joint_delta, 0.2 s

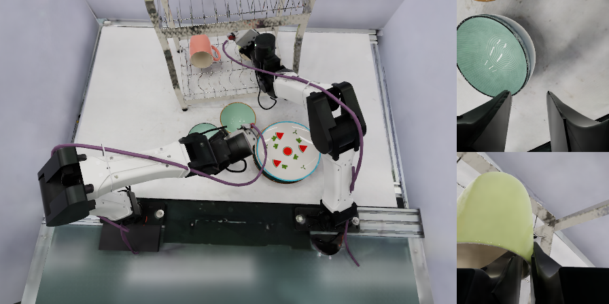R joints 27 129 86 26 14 -38, 586 -80 125, 94 21 -27, 34 -69 64, 9. L joints -66 90 62 -45 -23 -9, 178 55 104, 48 -10 -87, -72 -62 -32, 41. Camera -38 -2 827, 30 1 -95, 4 -100 0

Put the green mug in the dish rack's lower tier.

R497514484575501500491 L502502499485497504501
